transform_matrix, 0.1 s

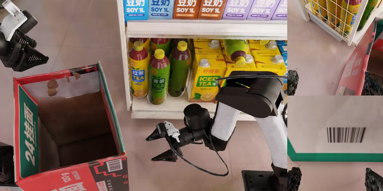R 106 -28 126, -27 91 -32, 96 28 -1, 74. L 217 284 455, 47 -57 -68, -77 -64 1, 75. Camera -267 -15 925, 60 2 -80, 4 -100 0
right matrix: -0.077 0.961 -0.266 0.106 0.311 0.276 0.909 -0.028 0.947 -0.013 -0.320 0.126; gripper: 0.074
left matrix: 0.442 -0.766 0.467 0.217 -0.515 -0.643 -0.567 0.284 0.734 0.010 -0.679 0.455; gripper: 0.075

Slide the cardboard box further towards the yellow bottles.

done
